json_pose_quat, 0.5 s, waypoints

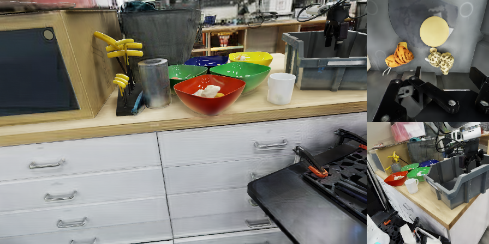R 472 -375 112, -6 -6 -100, 81 -58 -1, 88. Camera -103 572 305, 81 -33 -48, -42 -91 -7
{"arm": {"position": [0.472, -0.375, 0.112], "rotation": [0.014, 0.888, 0.458, -0.039], "gripper": 0.088}}

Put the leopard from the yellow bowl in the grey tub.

{"arm": {"position": [0.479, -0.373, 0.208], "rotation": [0.022, 0.891, 0.450, -0.047]}}
